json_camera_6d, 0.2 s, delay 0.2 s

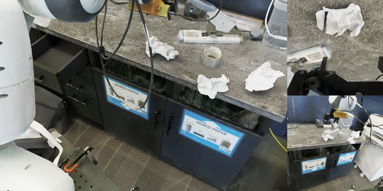R 60 -312 942, 15 29 95, -93 -29 23, 88. Camera 726, 0 -65 -76
{"arm": {"position": [0.060, -0.312, 0.942], "rotation": [-0.344, 0.912, -0.221, -0.927, -0.293, 0.234], "gripper": 0.088}}

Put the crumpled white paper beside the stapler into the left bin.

{"arm": {"position": [0.063, -0.294, 0.936], "rotation": [-0.370, 0.892, -0.259, -0.916, -0.304, 0.261], "gripper": 0.088}}
